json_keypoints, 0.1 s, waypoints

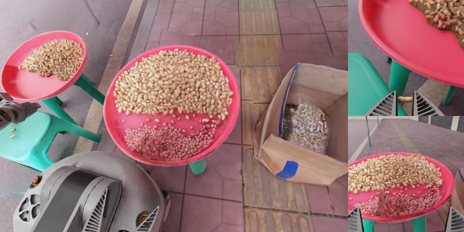R 352 -261 615, 92 -1 -38, 0 -100 1, 119. L 598 494 367, 45 52 -72, 80 -60 7, 22. Camera 385 -423 1054, 41 25 -88, 28 -95 -14
{"right": {"points": [241.3, -260.4, 661.3, 352.5, -191.6, 615.0, 351.8, -330.8, 615.8]}, "left": {"points": [543.3, 430.9, 453.3, 614.5, 481.2, 368.2, 580.9, 506.3, 365.4]}}

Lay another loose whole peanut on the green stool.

{"left": {"points": [488.0, 485.1, 428.9, 548.9, 549.4, 345.4, 513.8, 569.7, 345.3]}}
